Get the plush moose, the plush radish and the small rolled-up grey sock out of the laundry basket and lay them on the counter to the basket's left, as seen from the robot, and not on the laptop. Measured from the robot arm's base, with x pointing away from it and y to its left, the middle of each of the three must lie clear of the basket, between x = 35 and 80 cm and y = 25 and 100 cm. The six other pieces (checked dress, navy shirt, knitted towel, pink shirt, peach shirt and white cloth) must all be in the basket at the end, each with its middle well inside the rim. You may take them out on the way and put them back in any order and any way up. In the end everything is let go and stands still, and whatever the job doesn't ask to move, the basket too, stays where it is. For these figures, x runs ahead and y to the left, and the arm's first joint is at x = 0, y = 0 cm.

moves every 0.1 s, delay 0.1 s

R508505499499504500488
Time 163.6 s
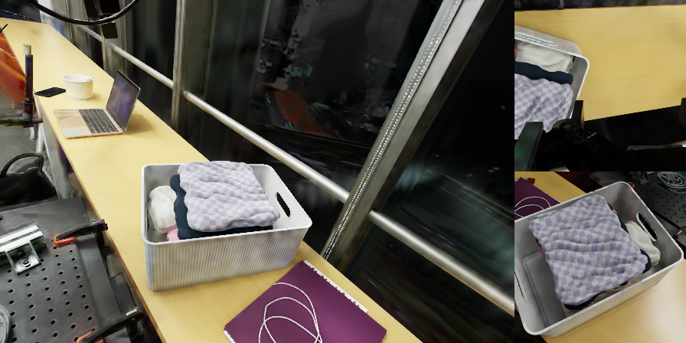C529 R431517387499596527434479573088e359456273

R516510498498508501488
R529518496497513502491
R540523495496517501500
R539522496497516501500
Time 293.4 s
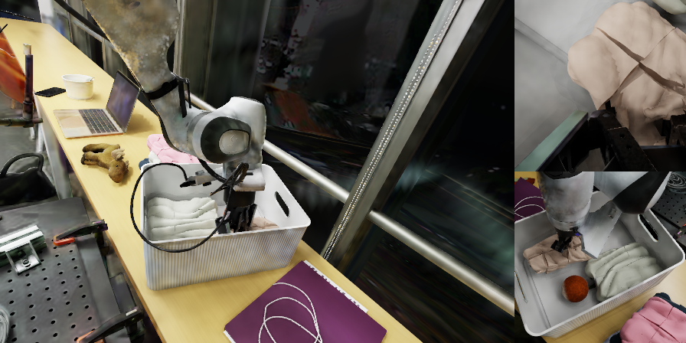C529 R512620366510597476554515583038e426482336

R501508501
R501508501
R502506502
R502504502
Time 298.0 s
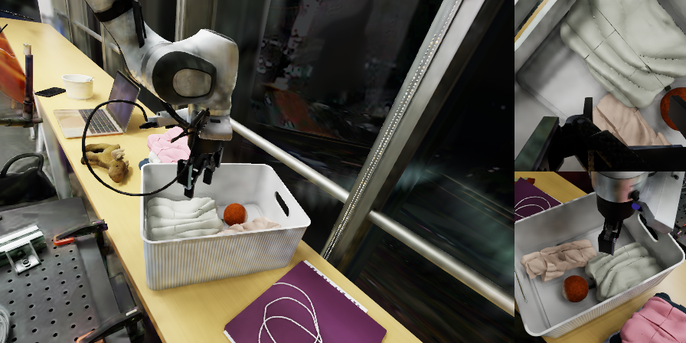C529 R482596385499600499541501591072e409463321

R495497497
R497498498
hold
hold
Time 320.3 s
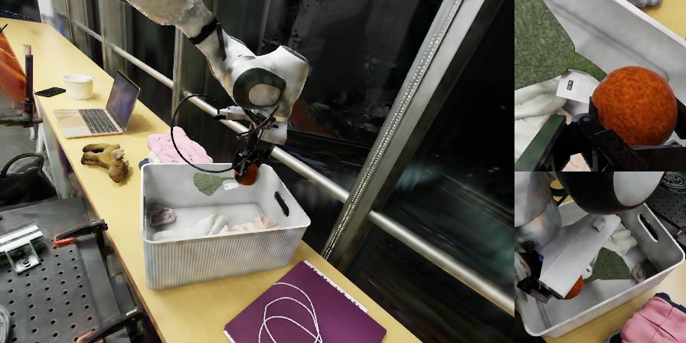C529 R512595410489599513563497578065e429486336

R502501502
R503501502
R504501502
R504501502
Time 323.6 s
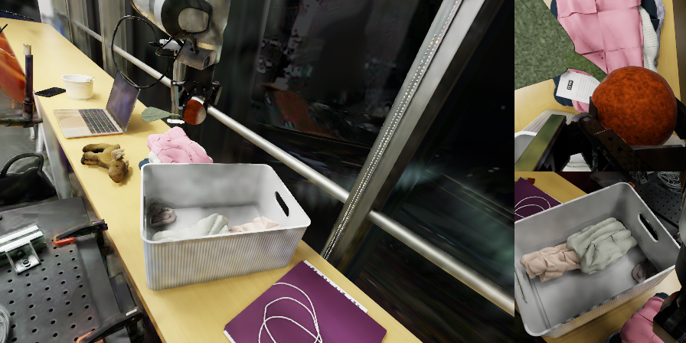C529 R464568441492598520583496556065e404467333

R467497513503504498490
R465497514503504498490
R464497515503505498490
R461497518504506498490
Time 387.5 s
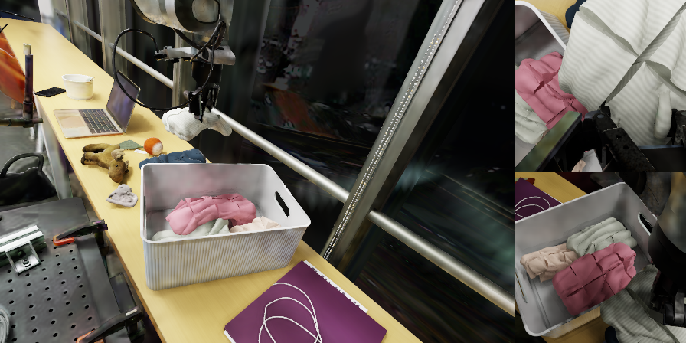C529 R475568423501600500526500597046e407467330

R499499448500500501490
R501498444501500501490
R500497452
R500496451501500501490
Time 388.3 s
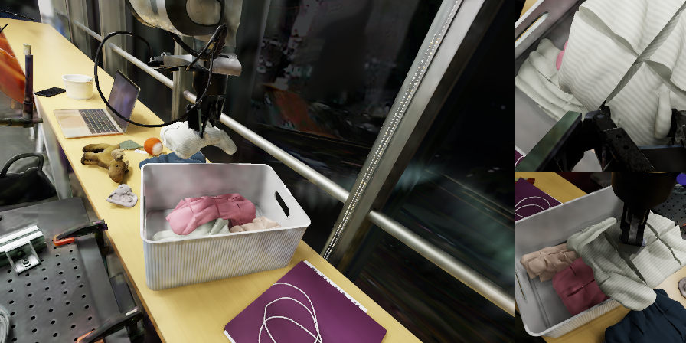C529 R481569399500600499532501595046e404460318

R499500451501500500490
R501502446501500500490
R500501454
R498511460501500500490
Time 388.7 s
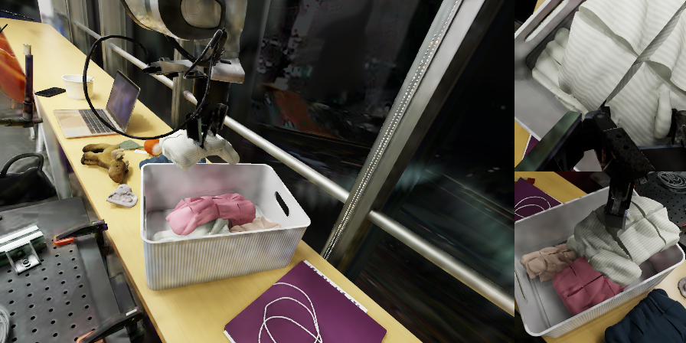C529 R484570387500600499535501594046e402458314

R497522465501501500490
R496533466501501500490
R495527473
R494532481501500500490
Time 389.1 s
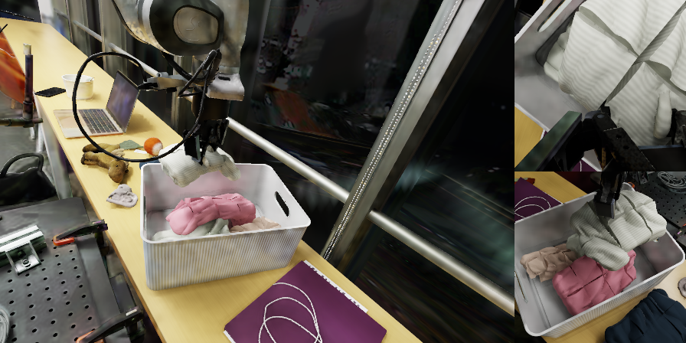C529 R485577378500600499539501592046e402457312

R495537489501500500490
R495545493500500500490
R495539494
R496542495500500501490
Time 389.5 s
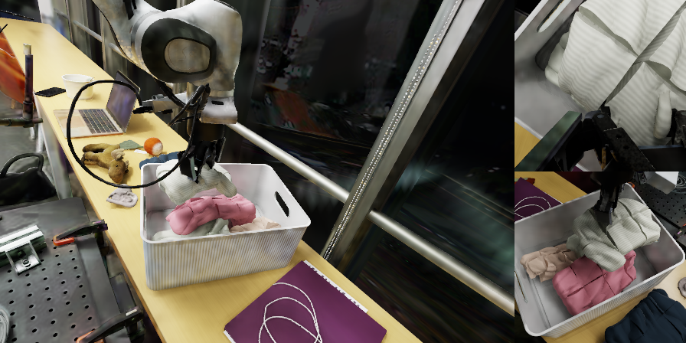C529 R484588377501600500540500592046e405459314

R497541496
R497540496500500501490
R496533496
R496528496
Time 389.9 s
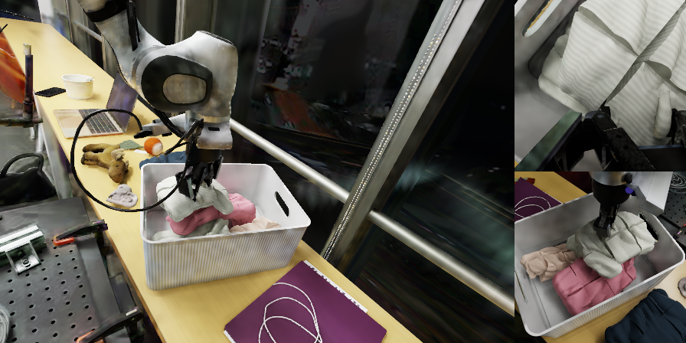C529 R484599376500600499542501591046e409462319

R496523497
R496520498
R495516498
R495514499
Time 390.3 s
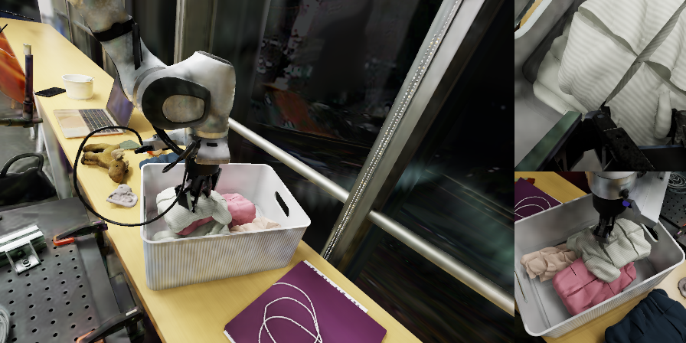C529 R485605376500600499543501590046e412465322

R495512499
R495511499
R495511499
R495511499
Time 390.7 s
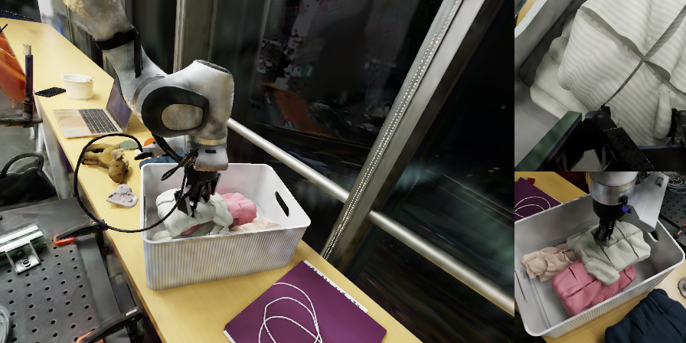C529 R485608376500600499543501590046e413466324

R495511499501497501490
R495508499501497501490
R496505499501497501490
R496503499501497501490
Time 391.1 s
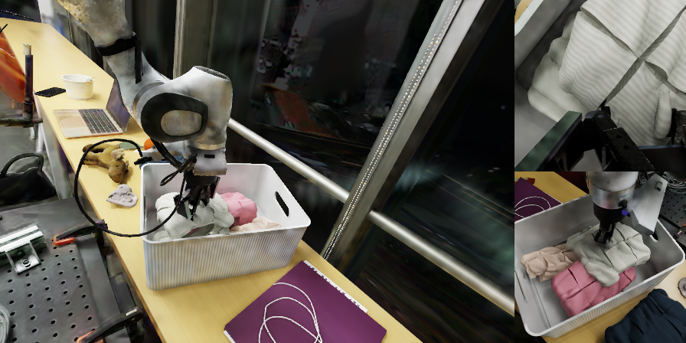C529 R484611376501600499543501590046e414467325

R496501499502497501490
R496501499502497501490
R496501499501497501490
R496501498
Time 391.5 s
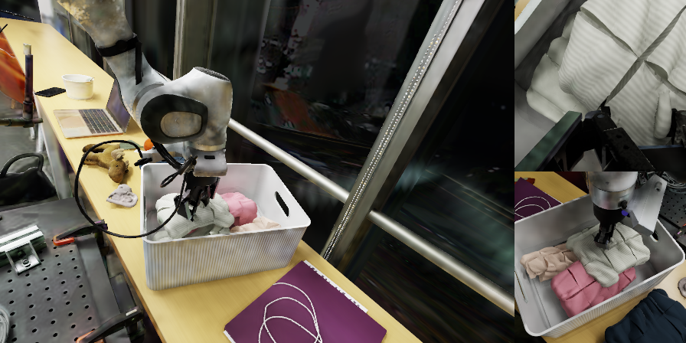C529 R484611376500600499542500591046e414467325

R496500498
R496500498
R497499498
R498499499
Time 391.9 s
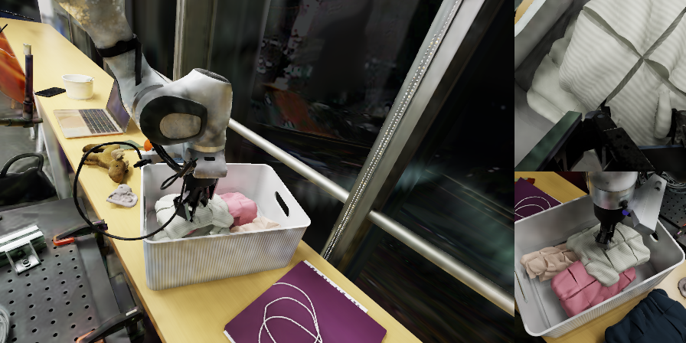C529 R484612376500600500541500591046e415467324

R499498499
R499498499
R499498499
R499498499
R499498499
R500498500
R500498500
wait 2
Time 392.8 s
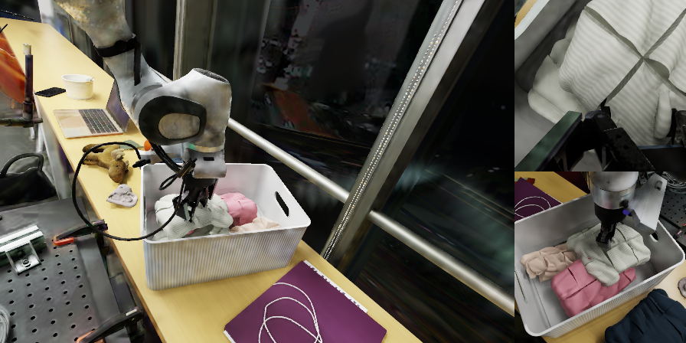C529 R483611376500600500541500591046e415467324

hold
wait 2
R500499499500500500527
R500499499500500500527
R500498499500500500527
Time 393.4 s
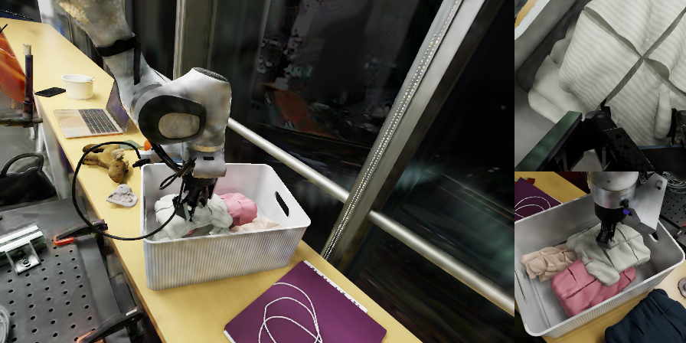C529 R483611376500600500541500591053e414467324

R500498499500500500519
R500491499500500500509
R499484499
R499467499
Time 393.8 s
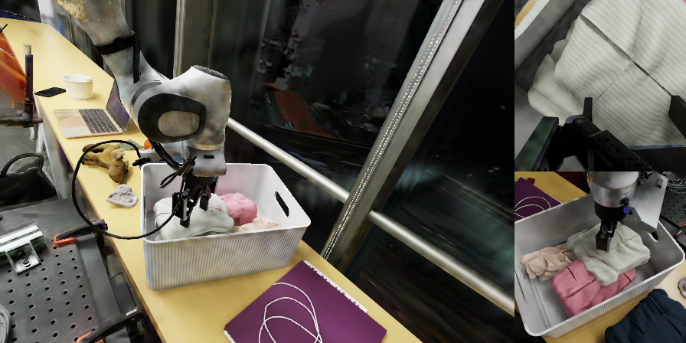C529 R484609376501600501541499591073e413465322

R498453498
R497436497499500501500
R497425496499499501500
R494427510499498501500
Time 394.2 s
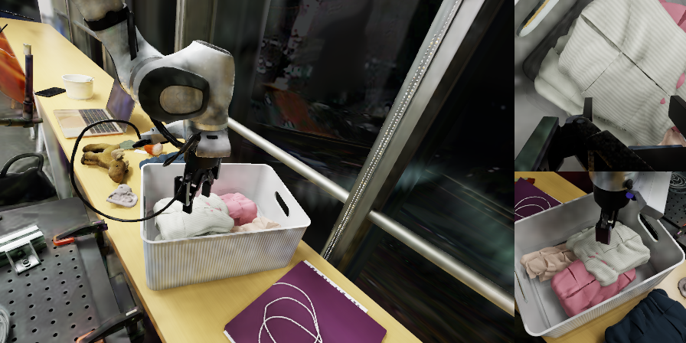C529 R484594376501600501538499592073e408461317

R490434524498498501500
R487458538498498501500
R486480547
R487498550498499502500
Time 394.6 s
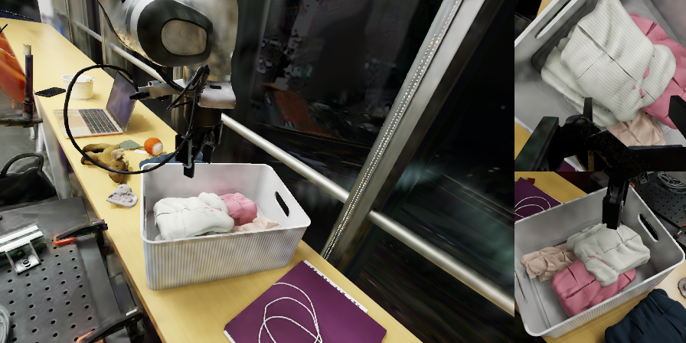C529 R480576384501600502535497594073e401457312

R493506538497500502500
R496509539497500502500
R497509542497500502500
R495508549497500502500
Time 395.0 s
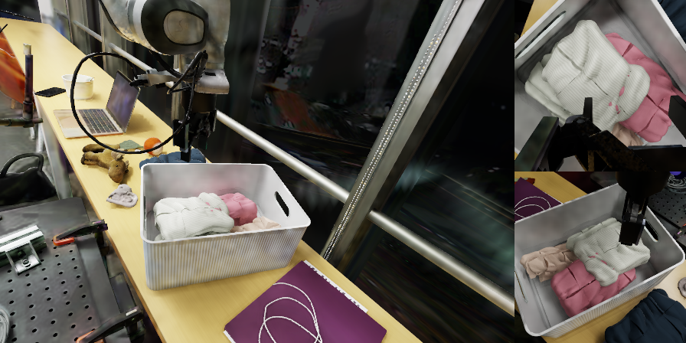C529 R477576395501600502532497595073e402458315

R496508542497501502500
R495508544497501501500
R495508545497500501500
R494508550
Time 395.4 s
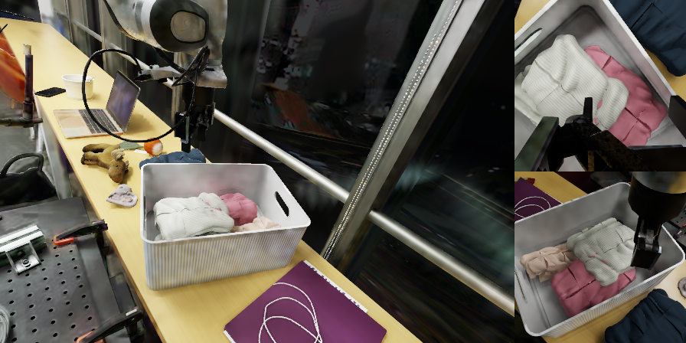C529 R474576406501600502530498595073e403461321

R496508541497500502500
R495508543497500502500
R495509545
R493509551498500501500
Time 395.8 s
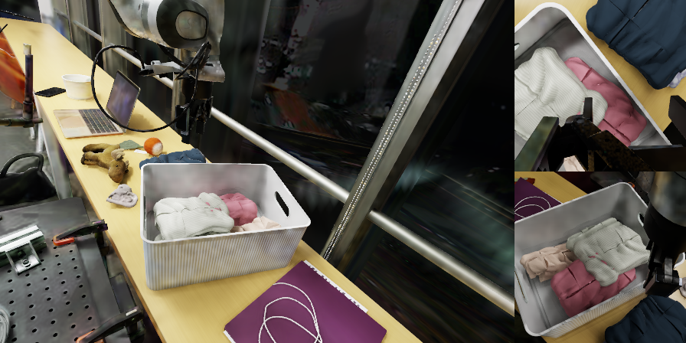C529 R471575417501600502528498596073e405464327

R495509543
R494510544
R494510545497500501500
R493510551497500501500
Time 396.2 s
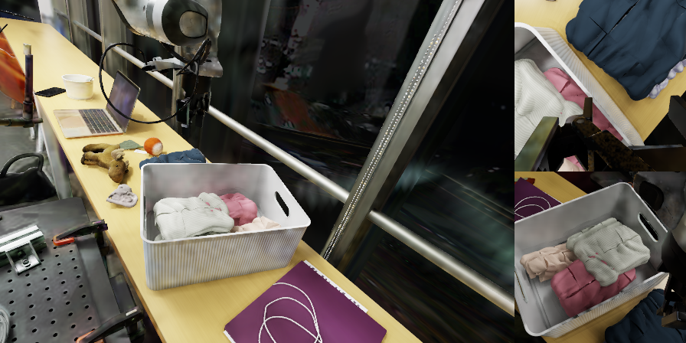C529 R468575429501600503526497597073e406468333

R494510542497500501500
R495518540497500501500
R497525535497500501500
R497528532497500501500
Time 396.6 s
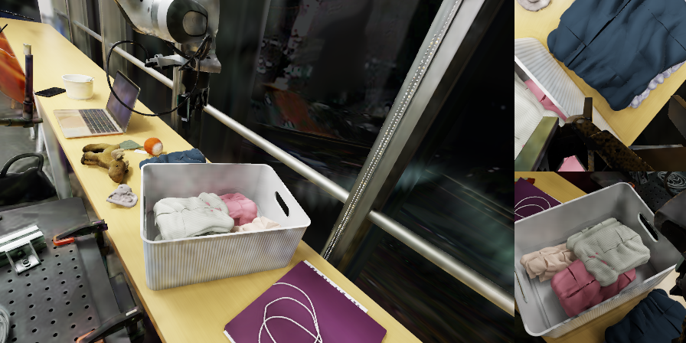C529 R466576439501600502524498597073e408473339

R497528529497500501500
R497525525497501501500
R499522519497501501500
R500520514
